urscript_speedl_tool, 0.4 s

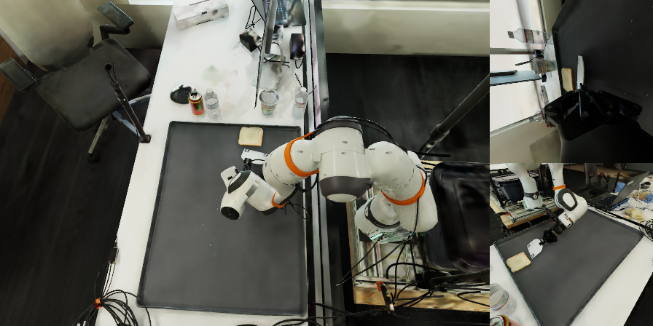R 14 1226 619, 22 50 84, -13 86 -49, 2. Camera 1272, -1 89 45, 100 1 0

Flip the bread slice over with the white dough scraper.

speedl(in_tool([0.001, 0.000, 0.000, 0.00, 0.00, 0.00]), a=5)
rq_move(255)
